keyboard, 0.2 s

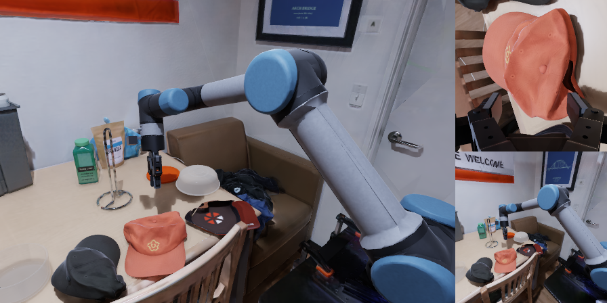R -206 477 754, 12 90 -41, -39 43 82, 61. Camera 666, 3 42 91, 100 -7 0

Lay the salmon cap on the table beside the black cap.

esc
